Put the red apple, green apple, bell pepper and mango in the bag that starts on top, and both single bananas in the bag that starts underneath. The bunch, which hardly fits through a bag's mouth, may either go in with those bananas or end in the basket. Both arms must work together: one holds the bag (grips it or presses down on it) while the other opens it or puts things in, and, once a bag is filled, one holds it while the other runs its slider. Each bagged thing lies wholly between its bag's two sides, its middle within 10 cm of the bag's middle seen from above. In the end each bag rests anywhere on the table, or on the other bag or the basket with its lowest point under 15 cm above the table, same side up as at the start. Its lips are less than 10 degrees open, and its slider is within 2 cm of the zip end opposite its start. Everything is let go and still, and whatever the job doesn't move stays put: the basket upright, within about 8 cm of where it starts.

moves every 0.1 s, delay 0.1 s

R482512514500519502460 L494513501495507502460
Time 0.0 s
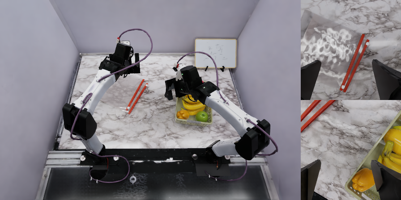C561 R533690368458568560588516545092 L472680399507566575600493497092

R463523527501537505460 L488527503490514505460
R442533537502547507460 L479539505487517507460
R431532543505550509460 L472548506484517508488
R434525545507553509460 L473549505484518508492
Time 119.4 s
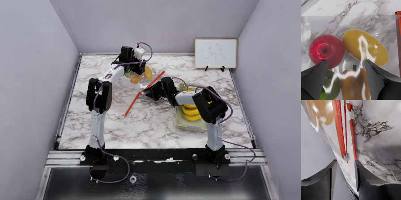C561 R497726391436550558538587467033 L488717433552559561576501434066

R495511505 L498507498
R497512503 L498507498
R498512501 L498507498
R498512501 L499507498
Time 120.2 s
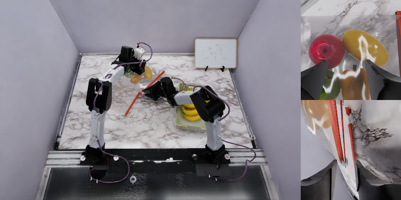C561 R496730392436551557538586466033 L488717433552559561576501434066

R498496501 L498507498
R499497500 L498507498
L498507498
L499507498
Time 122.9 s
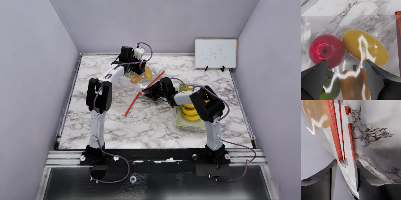C561 R496730391436551557537586466033 L488717433552559561576501434066

L499507498
R500498500500500500477 L498507498
R500498500500500500477 L498507498
R500498500500500500483 L498507498
L499507498
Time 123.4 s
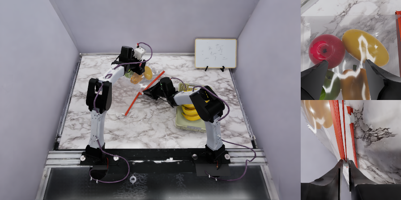C561 R495729392435550558537587467011 L488717433552559561576501434066

L498507498
L498507498
L498507498
L499507498
L499507498
L498507498
L498507498
L498507498
L498507498
L498507498
L498507498
L498507498
L499507498
L498507498
L499507498
R503502503 L498507498
R505502505500499500500 L498507498
R505502505 L498507498
R506502507 L498507498
R507502509 L498507498
R508502511 L498507498
R509502512 L499507498
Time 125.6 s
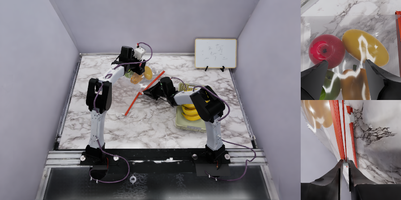C561 R496729392435551557538586466011 L488717433552559561576501434066

R508502512 L499507498
R507502511 L499507498
R505502510 L498507498
R504501509 L498507498
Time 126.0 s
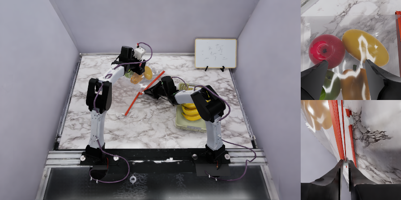C561 R497729392435552556538586465011 L488717433552559561576501434066

R503500509 L498507498
R502499509 L498507498
R501499509 L498507498
R500500507 L498507498
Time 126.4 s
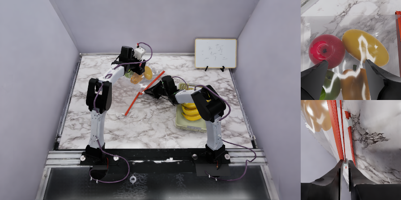C561 R498728394435551557538586466011 L488717433552559561576501434066

R499503503 L498507498
R499504501 L498507498
R499502500 L499507498
L499507498
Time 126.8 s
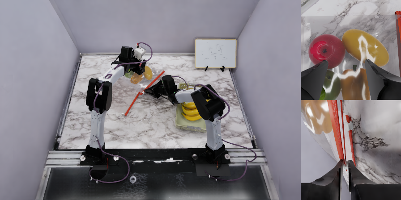C561 R498729394435551556538586466011 L488717433552559561576501434066

L499507498
L498507498
L498507498
L498507498
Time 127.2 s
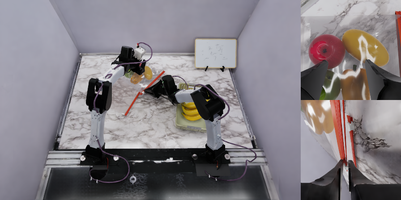C561 R498729395435550557538587467011 L488717433552559561576501434066

R505502503 L498507498
R509503507499499498500 L498507498
R518505515498498497500 L498507498
R524507523497497496500 L498507498
R529507528496497496500 L498507498
R530509529494497495500 L499507498
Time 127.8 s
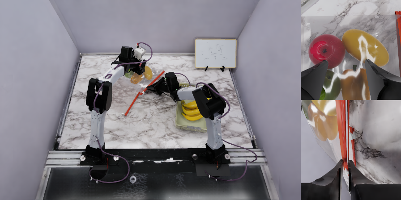C561 R504728403435550558538587468011 L488717433552559561576501434066

R530510527494497496500 L499507498
R528510526494497496500 L499507498
R519510513494497497500 L498507498
R520510514494497498500 L498507498
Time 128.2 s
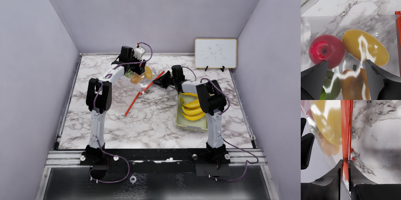C561 R514729415436551558540586468011 L488717433552559561576501434066

R521509515494497498500 L498507498
R516509512494497498500 L498507498
R520508515495499498500 L498507498
R521508516495499498500 L498507498
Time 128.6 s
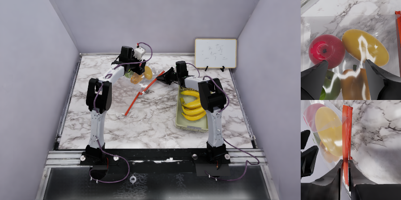C561 R520729421436552557541585467011 L488717433552559561576501435066

R520508518495498499500 L499507498
R522508520495498499500 L499507498
R523509518494498499500 L499507498
R520509514494498499500 L498507498
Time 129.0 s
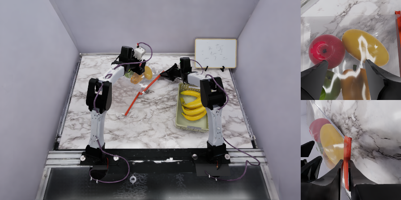C561 R527729431437552557541585468011 L488717433552559561576501435066

R514508508494498499500 L498507498
R510507504494498500500 L498507498
R510506505495500499500 L498507498
R511506508496501499500 L498507498
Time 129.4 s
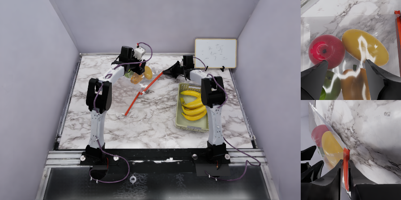C561 R529730433434552554540585467011 L488717433552559562576501435066

R512505509497503499500 L499507498
R513505510498504499500 L499507498
R515504510498504499500 L499507497
R515504512498504499500 L498507498
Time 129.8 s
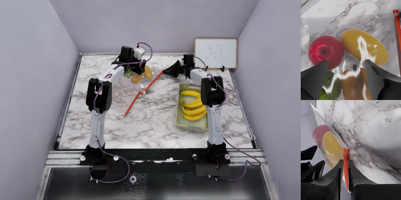C561 R529729434433551553540586467011 L488717433552559562576501435066

R516504513498505498500 L498507498
R514504510498505498500 L498507497
R511505505497504498500 L499507497
R506506501497503498500 L499507497
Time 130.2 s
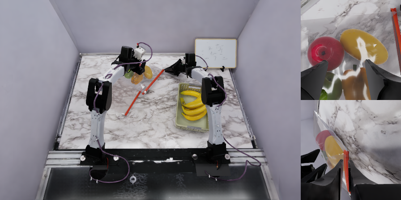C561 R533729438435551556539586467011 L488717433552559562576501435066

R502506500497502498500 L499507497
R502506499496502498500 L498507497
R502506499496501499500 L498507498
R501505499497501499500 L498507497
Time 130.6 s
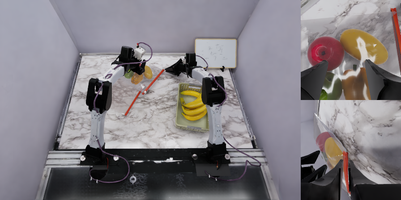C561 R533729438436552556539586466011 L488717433552559562576501435066

R501504498497501499500 L499507497
R501503498 L499507497
R500502499 L499507497
L498507498
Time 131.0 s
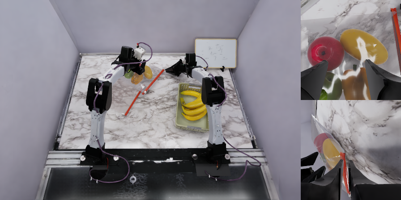C561 R534731438437554556540584464011 L488717433552559562576501435066

L498507497
L498507498
R499498500 L499507497
R499498500 L499507497
L499507497
L498507497
L498507498
L498507498
R492492483497496496522 L499510497
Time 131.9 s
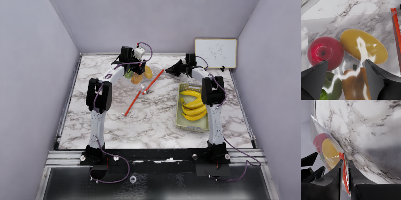C561 R534731437437554555540584463013 L488717433552559562576501435066

R485485466494492492522 L499512497
R473480452496495494517 L499513497
R460470444500498497500 L498512498
R450467437504499500500 L498512497497500502500
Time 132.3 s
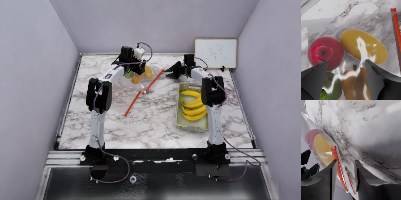C561 R527732423438563547546578457032 L488717433552559562576501435066

R447466443508501503500 L498512498497499502500
R451469449511502508500 L499512497497500502500
R456473452513504511500 L498512498497499502500
R462481454513502511500 L498512498497499502500
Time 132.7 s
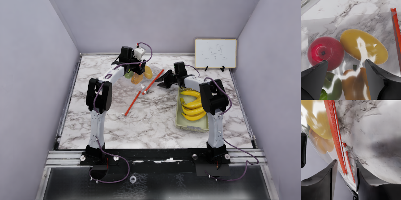C561 R512729403435559548544580460032 L488717433552559562576501435066

R465487454512500509500 L498512498497499502500
R472488469511499507500 L497512498497499502500
R478489482510499505500 L497512498497499502500
R488484497509501504500 L497512498497499502500
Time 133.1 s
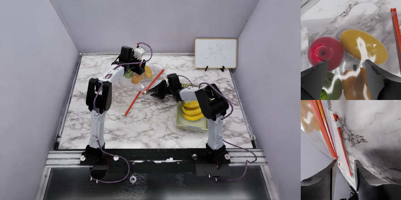C561 R503731391431555547542583464032 L488717433552559562576501435066

R495484503508502503500 L497512498497499502500
R499488501505501502500 L497512498497499502500
R499490499504501502500 L498512498497499502500
R499490498503500502500 L498512498497499502500
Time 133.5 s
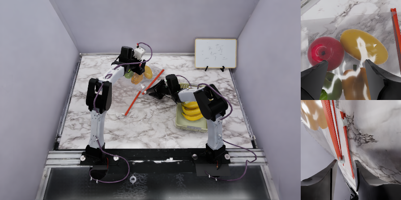C561 R502730393431552550541585467032 L488717433552559562576501435066

R499491497503500502500 L498512498497499502500
R499491497503500501500 L497512498497499502500
R499491498503500501500 L497512498497499502500
R498491500 L497512498497499502500
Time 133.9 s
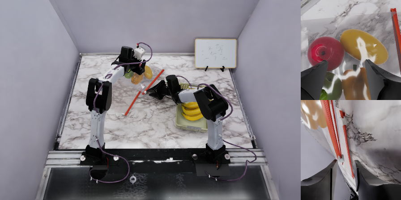C561 R502729392431551551540586468032 L488717433552559562576501435066

R499494501 L497512498497499502500
L497512498497499502500
R501503499 L497512498497499502500
R501503499 L498512498497499502500
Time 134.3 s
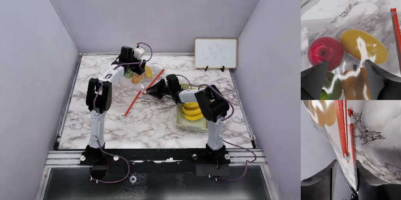C561 R502727392431549552539587470032 L488717433552559562576501435066

R501503499 L498512498497499502500
R500502500 L497512498497499502500
R500502500 L497512498497499502500
R500502500 L497512498497499502500
R500502500 L498512498497499502500
R500502500 L497512498497499502500
R500502500 L497512498497499502500
R497504501 L497512498497499502500
R495505502 L498512498497499502500
R493506503 L498512498497499502500
R491507503 L497512498497499502500
R490509504 L497512498497499502500
R489511505 L497512498497499502500
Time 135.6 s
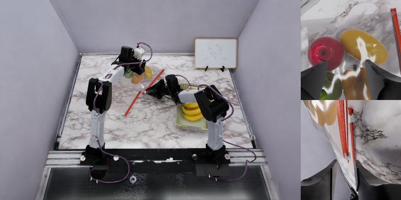C561 R500727392430549552539587471032 L488717433552559562576501435066

R492512505 L497512498497499502500
R494509505 L497512498497499502500
R496506505 L497512498497499502500
R497504506 L498512498497499502500
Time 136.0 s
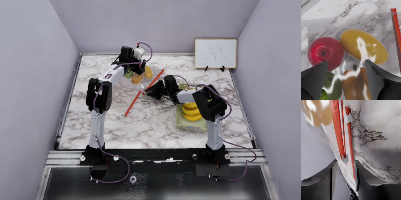C561 R499729391431550552540586470032 L488717433552559562576501435066

R497504505 L497512498497499502500
R496504505 L498512498497499502500
R497504505 L497512498497499502500
R498502503 L497512498497499502500
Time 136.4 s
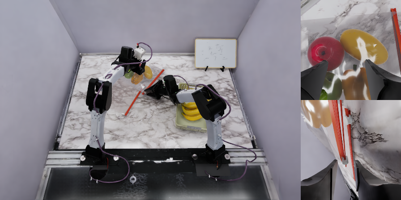C561 R499730392431550552540586469032 L488717433552559562576501435066

R499500502 L497512498497499502500
R499498501 L497512498497499502500
L498512498497499502500
L498512498497499502500
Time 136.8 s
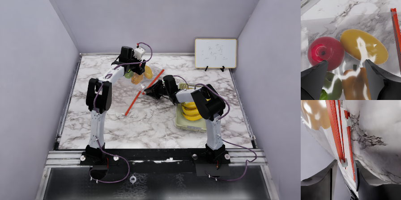C561 R498730393431550552539587469032 L488717433552559562576501435066

L497512498497499502500
L497512498497499502500
L497512498497499502500
L498512498497499502500
R499500500 L497512498497499502500
R498501501 L497512498497499502500
R498501501500500500477 L497512498497499502500
R499501500500500500477 L498512498497499502500
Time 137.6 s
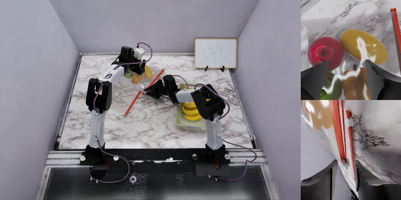C561 R498729393430549552539587470026 L488717433552559562576501435066

R500502499499500500483 L498512498497499502500
R500502499 L497512498497499502500
R500502499 L497512498497499502500
R500502499 L497513498497499502500
L498512498497499502500
R500502499 L497512498497499502500
L497512498497499502500
L497512498497499502500
L497512498497499502500
L498512498497499502500
L498512498497499502500
L498512498497499502500
L497512498497499502500
L497512498497499502500
L497512498497499502500
L497512498497499502500
L498512498497499502500
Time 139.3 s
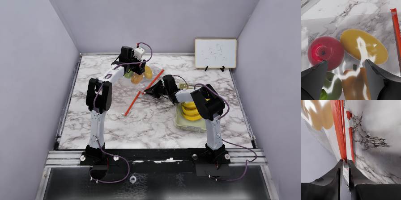C561 R497730393430549552539587469011 L488717433552559562576501435066

R504502503500499499500 L498512498497499502500
R506502505500498498500 L498512498497499502500
R506502506501498498500 L497512498497499502500
R507502507501498498500 L497512498497499502500
R508501509 L497512498497499502500
R509501511 L498512498497500502500
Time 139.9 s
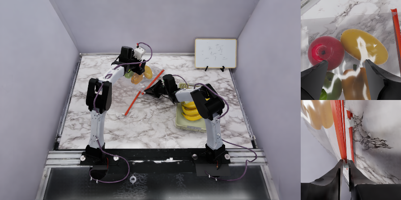C561 R497730394428549550539587470011 L488717433552559562576501435066

R511501513502501498500 L498512498497500502500
R512500514502502497500 L498512498497500502500
R512500514503503497500 L498512498497500502500
R512500514503503497500 L498512497497500502500
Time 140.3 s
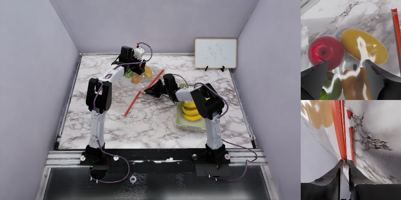C561 R497730394427549548539587470011 L488717433552559562576501435066

R512500514503504497500 L498512497497500502500
R512500514503504497500 L498512497497500502500
R512501514503504497500 L498512498497500502500
R512500514503504497500 L498512497497500502500
R511500513503504497500 L498512497497500502500
R511500513503504497500 L498512497497500502500
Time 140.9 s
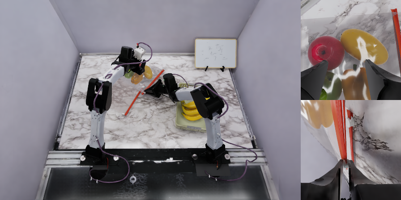C561 R497730394427549547540587471011 L488717433552559562576501435066

R510501512502504498500 L498512497497500502500
R509501512502505498500 L499512497497500501500
R508501510501505499500 L499513496497500501500
R506501508501504499500 L499513496496500501500
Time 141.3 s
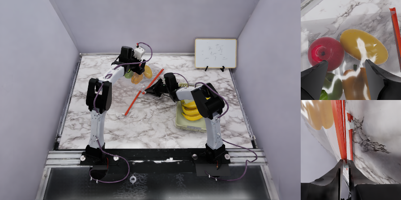C561 R499730395427549548541587472011 L487717434551558563577502436066

R504500507501504499500 L499513495496501501500
R503500506501504499500 L499513495496501501500
R502500505501503499500 L499512495496501501500
R502500505501503499500 L500512494496501501500
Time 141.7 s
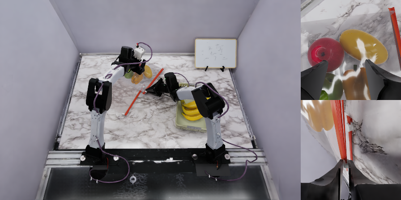C561 R499730396428550549541587472011 L487717434551558563577502436066

R502500504 L500512494496501501500
R501500503 L500512494496501501500
R501500503 L500512494496501501500
R500500502 L500512495496501501500
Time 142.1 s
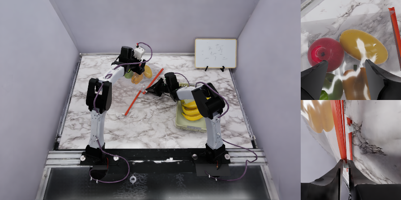C561 R500730396429550550541587472011 L487717434551558563577502436066

L500512494496501501500
L500512495496501501500
L499512495496501501500
L499512495496501501500
